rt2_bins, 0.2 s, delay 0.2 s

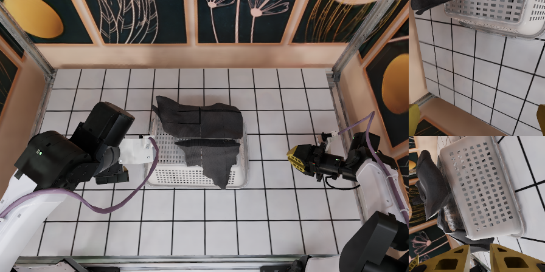R 327 -298 139, 42 77 -48, -34 -35 -87, 14. L 297 161 287, 49 4 -87, -87 -6 -49, 92. Camera 56 -39 865, 42 -1 -91, -1 -100 0

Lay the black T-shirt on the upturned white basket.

0 128 128 128 128 128 128 217 128 128 128 128 128 128 0
